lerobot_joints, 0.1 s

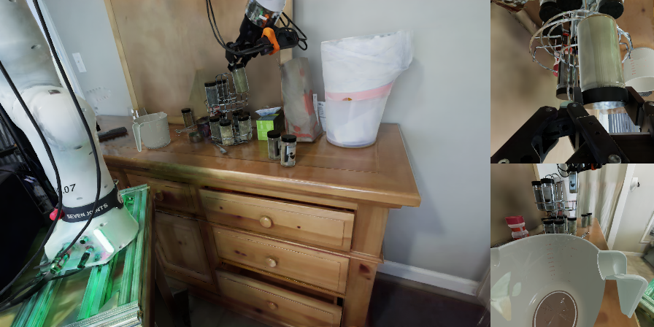R joints 31 -4 -27 -118 42 98 -120, 462 209 290, -26 67 -69, -92 -39 -3, 45. Camera 230 -576 364, 24 85 -46, 94 -32 -11
{"j1.pos": 31.5, "j2.pos": -4.1, "j3.pos": -26.7, "j4.pos": -118.1, "j5.pos": 41.7, "j6.pos": 97.8, "j7.pos": -120.4, "grip.pos": 51}

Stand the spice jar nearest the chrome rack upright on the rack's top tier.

{"j1.pos": 32.0, "j2.pos": 0.7, "j3.pos": -26.8, "j4.pos": -114.6, "j5.pos": 46.5, "j6.pos": 94.2, "j7.pos": -121.0, "grip.pos": 5}
